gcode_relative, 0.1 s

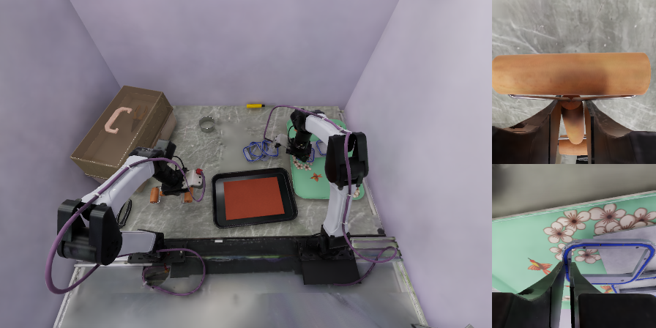R 378 -277 50, -4 -1 -100, 97 -25 -4, 8. L 214 242 93, 0 -35 -94, -100 -4 1, 23. Camera -120 9 862, 50 -3 -86, -2 -100 2

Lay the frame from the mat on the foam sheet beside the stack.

T1 G91 G1 X1.9 Y-6.4 Z-6.2 A0.0 B0.1 C2.2 S0.0
T2 G91 G1 X0.0 Y0.0 Z0.0 A0.0 B0.0 C0.0 S0.0
